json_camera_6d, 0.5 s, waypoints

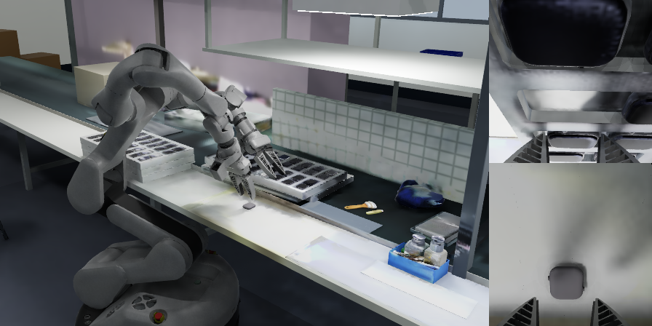R 9 112 1881, 29 74 60, -73 -23 64, 46. L 122 41 1920, 55 79 -26, 68 -25 68, 43. Camera 810, 0 -94 -34
{"right": {"position": [0.009, 0.112, 1.881], "rotation": [-0.617, 0.626, -0.477, -0.731, -0.232, 0.641], "gripper": 0.046}, "left": {"position": [0.122, 0.041, 1.920], "rotation": [-0.479, 0.554, 0.681, 0.685, -0.250, 0.685], "gripper": 0.043}}

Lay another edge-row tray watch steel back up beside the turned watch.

{"right": {"position": [0.019, 0.103, 1.872], "rotation": [-0.619, 0.670, -0.411, -0.719, -0.273, 0.638], "gripper": 0.053}, "left": {"position": [0.122, 0.025, 1.914], "rotation": [-0.484, 0.555, 0.677, 0.682, -0.246, 0.689], "gripper": 0.038}}
